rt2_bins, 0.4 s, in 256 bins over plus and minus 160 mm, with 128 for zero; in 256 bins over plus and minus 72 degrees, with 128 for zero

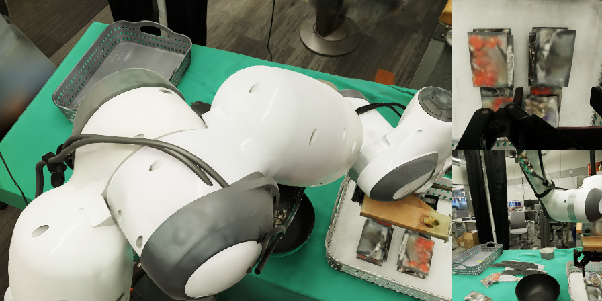R 530 -243 109, 1 -6 -100, -25 97 -6, 71. Camera 10 -227 961, 45 32 -83, 58 -82 0

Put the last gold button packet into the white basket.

0 98 203 159 128 128 128 31
